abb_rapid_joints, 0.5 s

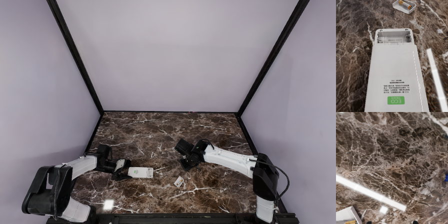R joints 58 115 91 -56 7 25, 263 -73 74, 20 6 -98, 46 -88 3, 34. L joints -3 89 38 -34 58 85, 224 244 66, 0 -85 -52, -100 0 -1, 54. Camera -88 60 874, 69 -2 -72, -1 -100 3
T_ROB_R: MoveAbsJ [58.2,114.9,90.6,-56.2,7.5,25.3], vmax, fine, tool0;
T_ROB_R: g_MoveTo 33.8;
T_ROB_L: MoveAbsJ [-2.7,88.8,38.2,-33.9,58.0,84.6], vmax, fine, tool0;
T_ROB_L: g_MoveTo 54.4;

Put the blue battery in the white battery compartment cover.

T_ROB_R: MoveAbsJ [51.5,120.6,99.1,-64.5,14.0,92.4], vmax, fine, tool0;
T_ROB_R: g_MoveTo 33.5;
T_ROB_L: g_MoveTo 43.9;
